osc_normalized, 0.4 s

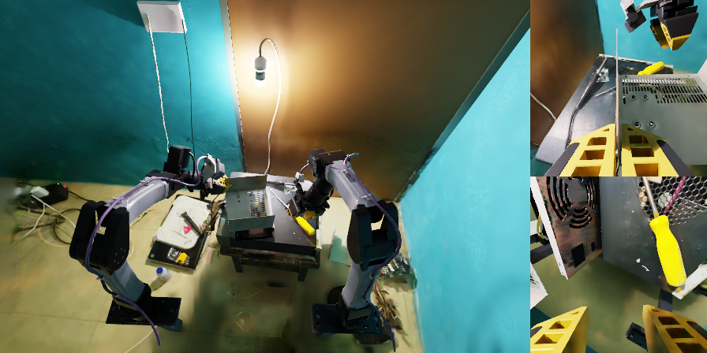R 286 -165 119, -26 37 -89, 18 -89 -42, 43. L 366 78 163, 16 -90 -40, -98 -19 2, 1. Camera -128 -43 961, 56 0 -83, 3 -100 2

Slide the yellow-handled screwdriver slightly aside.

[0.044, -0.042, -0.111, -0.167, -0.194, 0.256, 0.06, 0.001, -0.002, 0.002, -0.002, -0.003, 0.001, 1.00]
